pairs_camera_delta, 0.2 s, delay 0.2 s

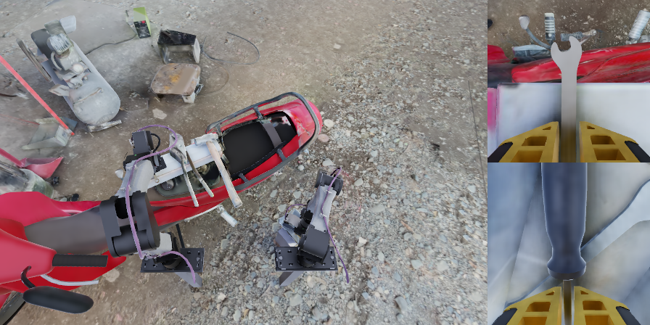R 294 368 1374, -9 55 83, 50 -70 51, 4. L -353 11 975, -30 5 95, 88 -37 30, 10. Camera 1544, 0 -53 -85

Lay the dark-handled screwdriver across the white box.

R: position x=+9 y=-55 z=-44 rotation rx=+3.2 ry=+0.9 rz=-0.6 grip=-4 | L: position x=+0 y=+0 z=+0 rotation rx=+0.0 ry=+0.1 rz=+0.0 grip=-10
